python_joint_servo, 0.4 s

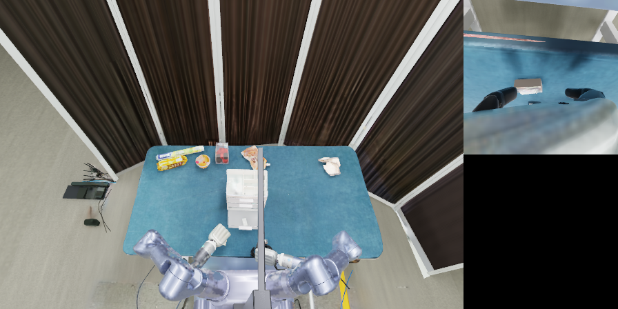R joints 30 -98 -15 -82 -117 60 -90, 203 -91 38, 57 6 -82, -11 99 0, 62, tips -5 86 126, -14 136 140, -22 85 85, -38 77 76, -54 79 68. L joints -36 -101 10 -113 54 78 75, 236 114 53, 0 -1 -100, 77 -63 0, 19, tips -6 94 109, 9 114 139, 19 82 84, 31 76 70, 49 80 63. Camera -117 45 1411, 54 1 -84, 0 -100 -1
right.servo_j([0.518, -1.706, -0.259, -1.431, -2.036, 1.047, -1.579])
right.gripper.move(0.062)
right.move_thumb(-0.005, 0.086, 0.126)
right.move_index(-0.014, 0.136, 0.140)
right.move_middle(-0.022, 0.085, 0.085)
right.move_ring(-0.038, 0.077, 0.076)
right.move_little(-0.054, 0.079, 0.068)
left.servo_j([-0.628, -1.758, 0.168, -1.981, 0.934, 1.357, 1.312])
left.gripper.move(0.019)
left.move_thumb(-0.006, 0.094, 0.109)
left.move_index(0.009, 0.114, 0.139)
left.move_middle(0.019, 0.082, 0.084)
left.move_ring(0.031, 0.076, 0.070)
left.move_little(0.049, 0.080, 0.063)

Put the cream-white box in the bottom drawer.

right.gripper.move(0.069)
left.servo_j([-0.632, -1.752, 0.165, -2.000, 0.928, 1.365, 1.322])
left.gripper.move(0.000)
